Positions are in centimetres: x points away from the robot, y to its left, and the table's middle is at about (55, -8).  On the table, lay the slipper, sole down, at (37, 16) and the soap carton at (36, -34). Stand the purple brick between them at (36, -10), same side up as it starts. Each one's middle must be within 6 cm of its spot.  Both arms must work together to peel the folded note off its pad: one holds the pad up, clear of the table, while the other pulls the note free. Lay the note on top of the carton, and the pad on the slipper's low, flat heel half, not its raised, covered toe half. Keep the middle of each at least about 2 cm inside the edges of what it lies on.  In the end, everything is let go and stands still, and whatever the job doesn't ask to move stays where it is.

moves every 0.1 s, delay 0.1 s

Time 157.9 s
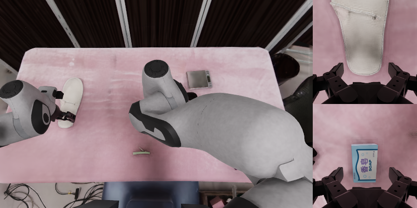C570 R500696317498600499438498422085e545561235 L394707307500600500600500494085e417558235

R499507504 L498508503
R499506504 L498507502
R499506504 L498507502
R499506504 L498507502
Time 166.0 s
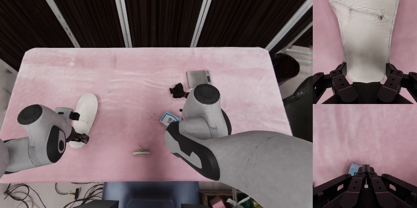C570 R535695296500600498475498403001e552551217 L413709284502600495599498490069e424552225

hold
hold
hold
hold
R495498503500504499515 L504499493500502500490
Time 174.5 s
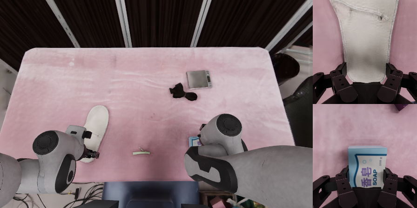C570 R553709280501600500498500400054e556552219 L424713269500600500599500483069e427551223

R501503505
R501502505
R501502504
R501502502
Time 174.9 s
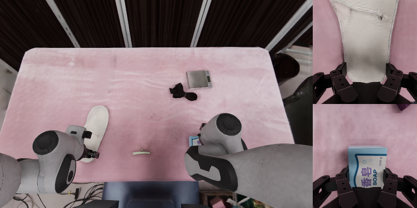C570 R553709281501600500498500400054e557553220 L424713269500600500599500483069e427551223

R501502501
hold
hold
hold
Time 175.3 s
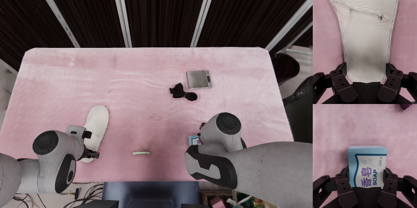C570 R553710281500600500498500400054e557553221 L424713269500600500599500483069e427551223

hold
hold
hold
hold
R500499500500500500527 L500500500500500500516
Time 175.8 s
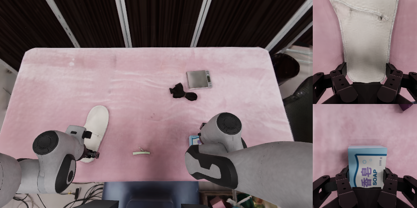C570 R553710281500600500498500400054e557553221 L424713269500600500599500483069e427551223

R500499500500500500527 L500500500500500500516
R500499500500500500527 L500500500500500500516
R499499500500500500520 L500500500500500500510
R499493499500500500509 L500492500
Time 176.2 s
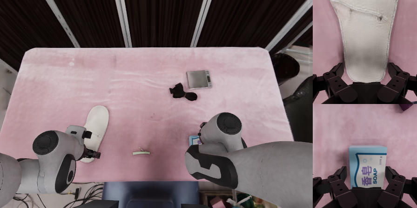C570 R553710281500600500498500400077e557553221 L424713270500600501599500483085e427551222

R499487499 L500485500
R499469498 L503464499
R500452497 L506445498
R509436491499505500500 L524442497503517496488
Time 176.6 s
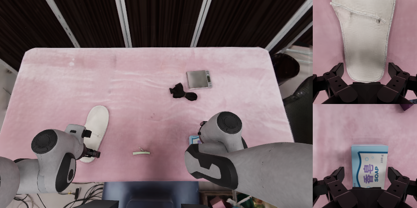C570 R553706282500600500498500400081e556551215 L425708270500600500599500483084e429550214

R517426484500510500500 L541444496507533493488
R536439471500525500490 L563460492510548489475e552502416
R550456458501537501490 L578476487511557488486e539504439
R561476447501546501485 L585487484512564487474e522504461
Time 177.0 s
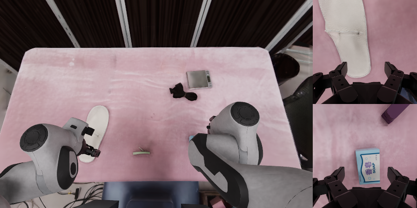C570 R559690281502600500483500401076e552547199 L434694273507600506591496458065e435547195

R564489443500550502493 L591491486513570486486e505502479
R559501446500551503487 L595494489513573484474
R552508451501551503493 L599496493513575483486
R535520464501536503493 L593507497510559485486
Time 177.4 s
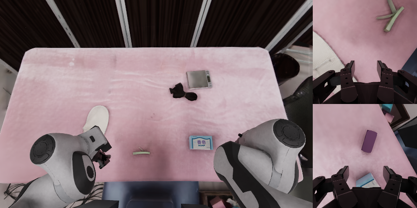C570 R583686266503600499433501425058e549547186 L455692269521597509545499410032e439548188

R520530476501521502500 L582520500506542487500e501500565
R505531487501509502500 L561530501501524491500
R497530494500504502500 L539536503497510496500
R494524497499503502500 L524532505496504498500
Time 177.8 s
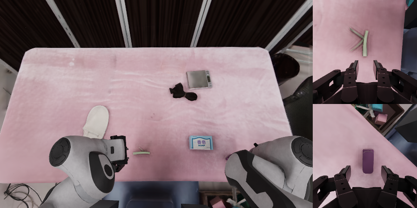C570 R589693260503600501422502437058e551547189 L472695267532594507510504401029e438547196

R495518498499502502500 L518525505496501498500
R496512499 L516516505497500498500
R497507500 L515509504498499497500
R497504500 L514506504499499497500
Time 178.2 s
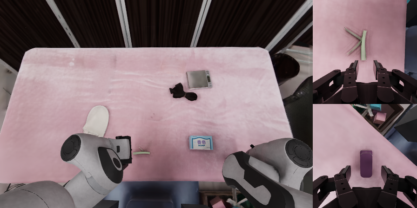C570 R588696260502600500422501438058e554547194 L473700268532595504508501400029e440548206

R498503500 L513504503
R498503500 L512505503
R498503500 L513505503
R498503500 L511505502
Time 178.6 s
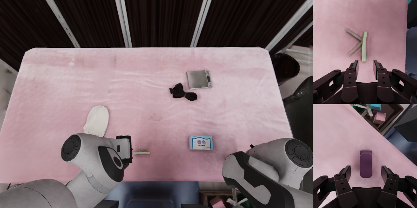C570 R588697260501600500421501438058e554547194 L475700268533594505509502400029e440548207

R498502501 L508505501
R498501501 L504504501
R498500501 L501502501
R499499502
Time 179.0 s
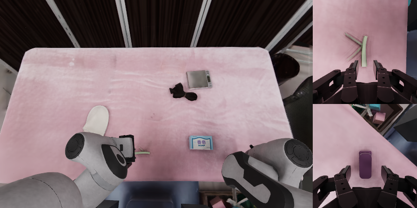C570 R588698259501600500421501438058e555547195 L477702269534594503509500400029e441549210

R499499501 L499498500
L499497499
L499497499
L499497499
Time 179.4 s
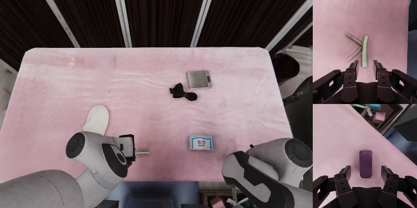C570 R588697260501600500421501439058e555547195 L477702269534594503509500400029e441549211

L499497499
L499497499
L499497499
L499497499
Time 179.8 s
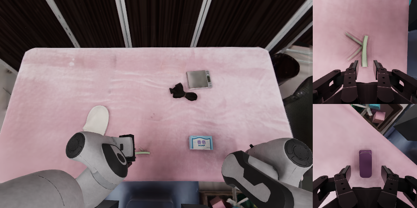C570 R588697260501600500421501439058e555547195 L477702269534594503509500400029e441549211

L499497499
L499498499
L499498498
L499499498
L499500497
R500505499 L502505498
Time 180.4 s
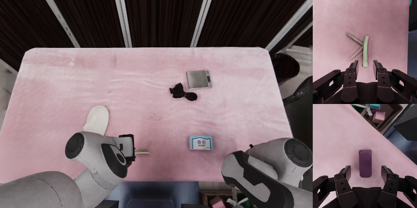C570 R588697260501600500421501439058e555547196 L477701269534594504509501400029e441549210

R500511499 L504509499
R501522499 L508517500499499500500
R502532499500498500500 L510525501
R502534498 L511529502
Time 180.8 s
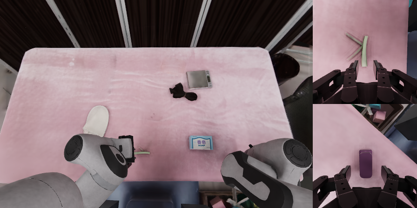C570 R588699260501600501421501439058e556547198 L477702268535594505510502401029e441549211

R502532497 L512530504
R503523498 L511527506
R505515501 L509523507
R506508503 L507518507
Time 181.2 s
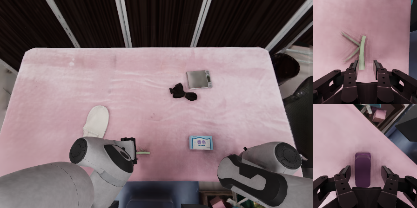C570 R587708259500600500422500437058e563549208 L478707268535594505510501401029e443551217

R506504503 L506514506
R505502502 L505511506
R505502501 L505510506
R505502501 L504510504
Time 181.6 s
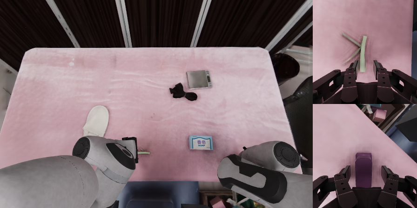C570 R587708259500600500422500437058e564550209 L479708269534594505510501401029e444552221

R505502501 L503509502
R504502501 L501507500
R503502501 L500504499
hold
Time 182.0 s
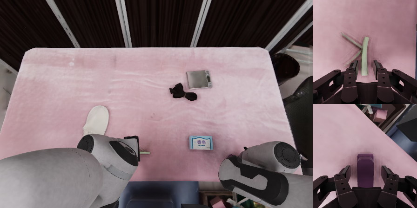C570 R588709260501600500421501438058e565550210 L480710269534594503510500401029e445553224

L499498500
L499496501
L499496501
L499496501
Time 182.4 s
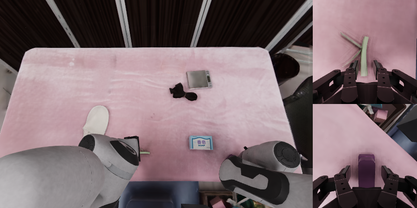C570 R588709260501600500422500438058e565550210 L480711269534594503510499401029e445554225

L499496501
L499496501
L499496501
L499496500
L499497500
L499498498
L499499497
L499500496
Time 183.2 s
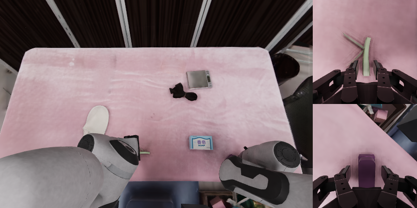C570 R588709260501600500422500438058e565550210 L480710270534594504511500401029e445554224

L499501496
L500500497
L500500498
hold
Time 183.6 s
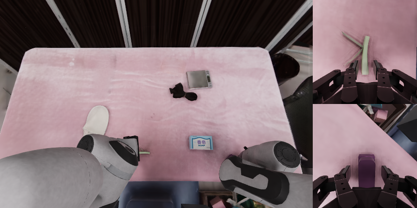C570 R588709260501600500422500438058e565550210 L480710269534594504511500401029e445553224

hold
hold
R499499499500500500460 L502500499500499500470
R499499500500500500460 L501500500500499500470
R499499499500500500460 L501500500500499500472
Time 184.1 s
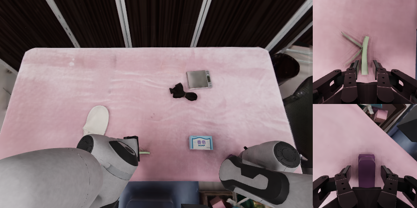C570 R588709260501600500422500438041e565550210 L480710269534594504510500401013e445553224

R499499499500500500460 L500500500500499500487
R499499499500500500471 L500500500500499500490
R499499499500500500471 L500500500500499500490
R499492499500500500471 L500494500500499500490
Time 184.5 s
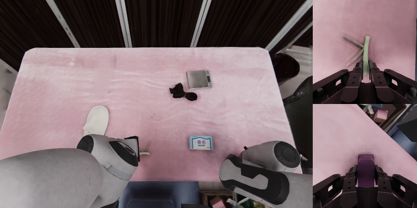C570 R588709260501600500422501438029e565550210 L480710269534594504511500401010e445553223

R499484499 L500487500
R497462500 L499474500
R494442499 L498463500
R470440505500492500490 L488456503501507500490
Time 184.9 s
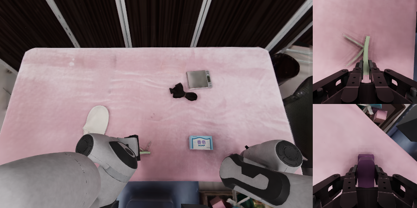C570 R589706260500600499421500438029e562549206 L481707270534594504512499401010e444552219

R447444510502485500490 L477454505501512500490
R424463513502480500490 L461459510501519500490
R412482512501477501490 L449466514501524501490
R409495510500477501490 L447474516501525501490
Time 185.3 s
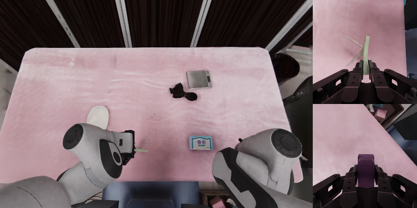C570 R571690266502600501434502425029e549547187 L474694273535594499496500400010e438548203

R411501511499478502490 L450480517501526501490
R412503513498479502490 L462485515500522501490
R412502518498479502490 L472488515500519500490
R410504521497479502490 L481492514500515500490
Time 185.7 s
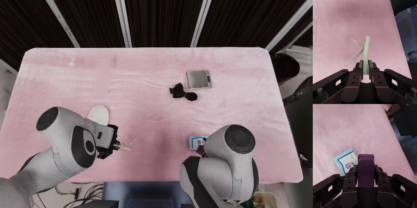C570 R549689269503600502452504412029e546547184 L461689275533594493478500402010e435547198

R408506522496479503490 L486494512500513500490
R407508522495479503490 L489496510500510501490
R408509522495479503490 L490498509500508501490
R410513522495478502490 L492499508500506501490
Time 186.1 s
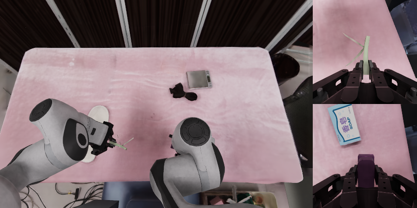C570 R519688276502600504476505403029e545548193 L458686277533594489469500405010e434547198

R411518522495477501490 L493500507500505501490
R430534518495483501490 L494501507500504501490
R447550514494489501490 L495501507500504501490
R470554510494495502490 L495501507500504501490
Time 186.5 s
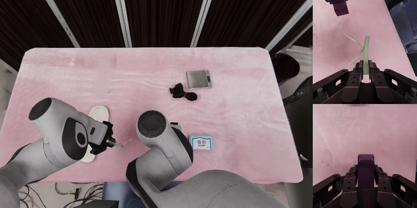C570 R497692281503600504497505400029e544550209 L457686277533594489468500405010e434547198

R484553507495499503490 L495501507500504501490
R493542507496500502490 L496501507500503500490
R496531506 L498502505
R496519506 L499503503
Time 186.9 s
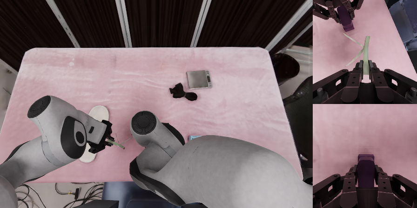C570 R494706281501600500498500400029e543556225 L456685279532594489466501406010e434547199

R495512506 L501504501
R496508506 L501504500
R497506506 L501502500
R497506506
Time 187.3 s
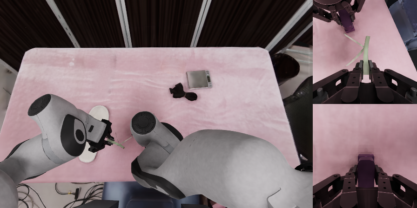C570 R494707281502600500498500400029e543557228 L456687279532594488465500406010e433547200

R498506505
R498506505
R498506505
R498506504
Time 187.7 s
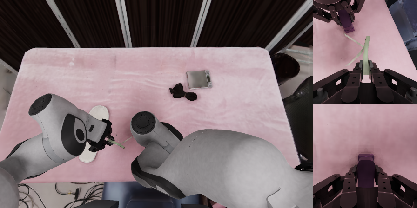C570 R494707282501600500498500400029e543557228 L456687279532594488465500406010e433547201

R498505503
R498504502
R498501501
hold
